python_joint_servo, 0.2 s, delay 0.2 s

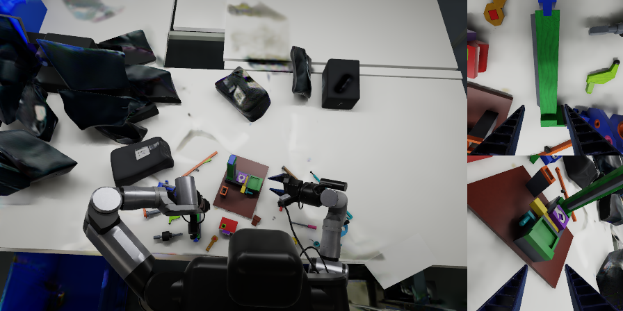R joints -19 -17 -13 -94 -69 85 146, 420 -120 89, 28 80 -52, 69 21 70, 51. L joints -91 71 -100 -124 -102 -58 6, 298 193 76, 0 -1 -100, -9 100 -1, 56. Camera 55 48 1298, 38 0 -93, 4 -100 2
right.servo_j([-0.335, -0.305, -0.221, -1.643, -1.204, 1.478, 2.543])
right.gripper.move(0.051)
left.servo_j([-1.587, 1.241, -1.752, -2.168, -1.778, -1.012, 0.113])
left.gripper.move(0.056)

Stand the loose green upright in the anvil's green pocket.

right.gripper.move(0.050)
left.servo_j([-1.546, 1.247, -1.717, -2.172, -1.790, -1.031, 0.113])
left.gripper.move(0.057)
